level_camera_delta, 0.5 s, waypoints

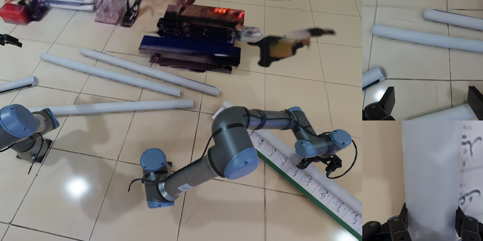R 628 1072 357, 0 100 0, -74 0 -68, 54. L -823 723 840, 11 88 46, 99 -3 -17, 88. Camera 1149, 0 87 50, 100 0 0

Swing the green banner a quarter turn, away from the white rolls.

R545515245500588500460
